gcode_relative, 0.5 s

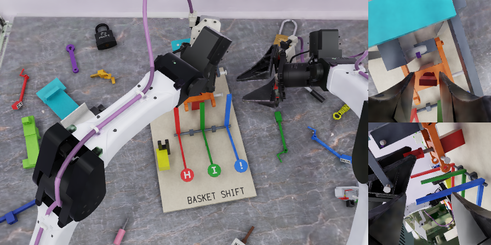R 449 -131 121, 19 91 -36, -33 -29 -90, 60. L 469 -18 128, 67 -10 -73, -16 -99 -1, 31. Camera 5 6 868, 42 1 -91, 0 -100 -1

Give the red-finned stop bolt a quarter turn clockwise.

T1 G91 G1 X0.0 Y0.0 Z0.0 A0.0 B0.0 C0.0 S60.4
T2 G91 G1 X-0.6 Y-1.2 Z2.1 A-0.1 B0.1 C-0.3 S0.0
